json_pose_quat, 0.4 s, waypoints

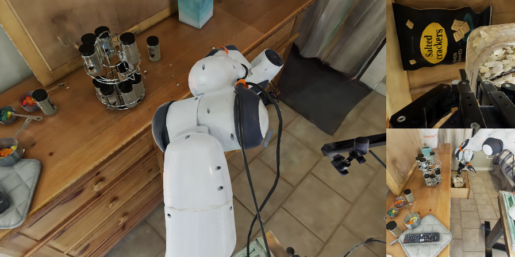R 545 -462 -131, 27 21 -94, -27 95 13, 11. Camera 24 20 793, 46 -29 -84, -52 -85 0
{"arm": {"position": [0.545, -0.462, -0.131], "rotation": [0.151, -0.123, 0.977, 0.087], "gripper": 0.011}}

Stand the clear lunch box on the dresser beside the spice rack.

{"arm": {"position": [0.544, -0.454, -0.121], "rotation": [0.149, -0.113, 0.977, 0.099], "gripper": 0.000}}
